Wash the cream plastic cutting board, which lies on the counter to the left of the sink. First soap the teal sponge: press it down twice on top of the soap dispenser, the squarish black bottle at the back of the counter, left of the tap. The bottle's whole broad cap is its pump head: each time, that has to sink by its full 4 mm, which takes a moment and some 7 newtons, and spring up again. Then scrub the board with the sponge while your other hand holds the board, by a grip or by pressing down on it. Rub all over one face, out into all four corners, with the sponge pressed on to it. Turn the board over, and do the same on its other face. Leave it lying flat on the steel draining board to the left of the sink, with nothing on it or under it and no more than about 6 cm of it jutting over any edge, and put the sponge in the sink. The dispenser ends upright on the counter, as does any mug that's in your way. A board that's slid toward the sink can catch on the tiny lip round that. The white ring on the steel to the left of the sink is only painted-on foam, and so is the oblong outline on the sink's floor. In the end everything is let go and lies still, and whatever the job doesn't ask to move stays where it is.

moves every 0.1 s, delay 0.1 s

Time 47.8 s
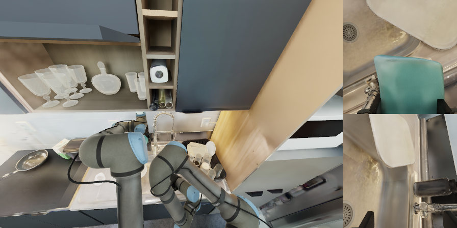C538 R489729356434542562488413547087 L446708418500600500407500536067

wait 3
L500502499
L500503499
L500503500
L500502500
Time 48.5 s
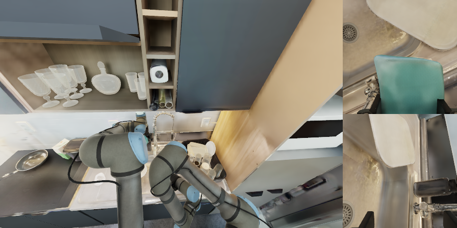C538 R489729356434542562488413547087 L446709418500600500407500536067

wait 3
L500495500
L500489500
L500484500
L500485501
L500490502
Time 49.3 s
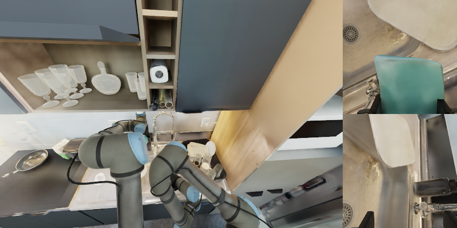C538 R489729356434542562488413547087 L446707417500600499407500536067

L500494502
L500496502
L500496501
L500498502
L500501501
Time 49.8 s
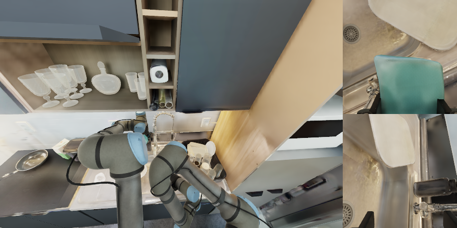C538 R489729356434542562488413547087 L446705417500600499407500536067

L500504501
L500505500
L500505500
L500505500
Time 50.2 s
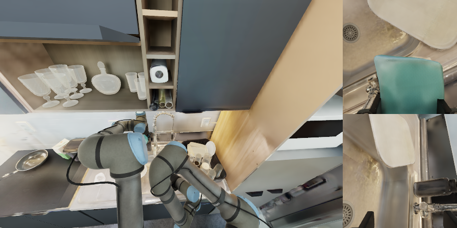C538 R489729356434542562488413547087 L446706418500600500407500536067

L500506499
L500505499
L500505499
L500504500
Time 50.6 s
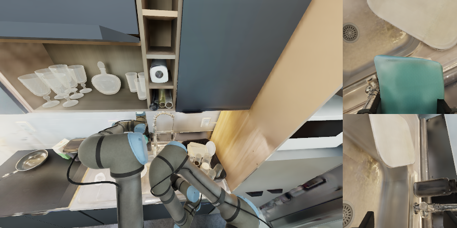C538 R489729356434542562488413547087 L446707418500600500407500536067

L500504500
L500504500
L500504500
L500504500
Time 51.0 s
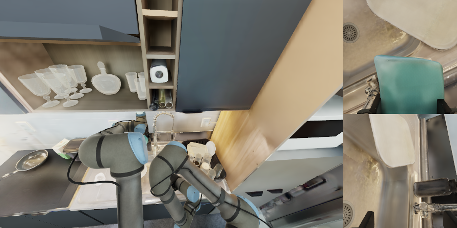C538 R489729356434542562488413547087 L446708418500600500407500536067

L500505499
L500505499
L500506499
L500505499
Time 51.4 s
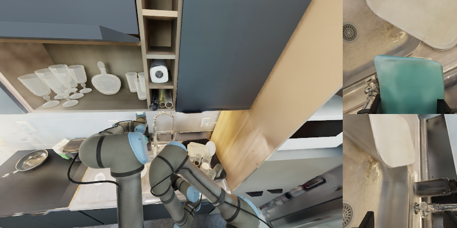C538 R489729356434542562488413547087 L446709418500600500407500536067

L500504500
L500503499
L500502499
L500502499
L500502499
L500502499
L500502499
L500502499
L500502499
L500502499
L500502499
L500502499
L500502499
L500502499
L500502499
L500496499
L500490499
L500485500
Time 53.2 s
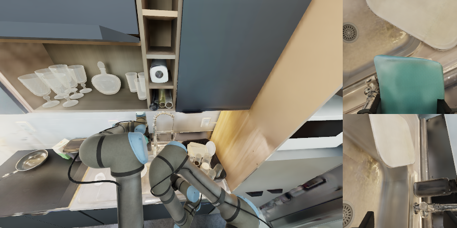C538 R489729356434542562488413547087 L446709418500600500407500536067

L500483501
L500482501
L500481500
L500487500
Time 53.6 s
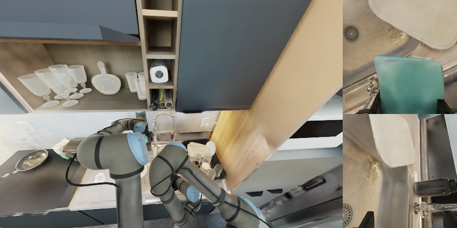C538 R489729356434542562488413547087 L446703418500600500407500536067

L500494501
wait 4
L491500498500499499490
L467501491498497498490
L434502478496495496490
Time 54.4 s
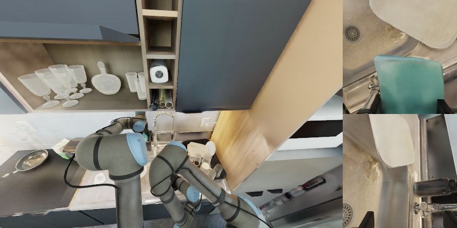C538 R489729356434542562488413547087 L444701417500600500407501536067

L405502464495492493490
L389502449495490491490
L382502436496489489490
L385501426497488488490
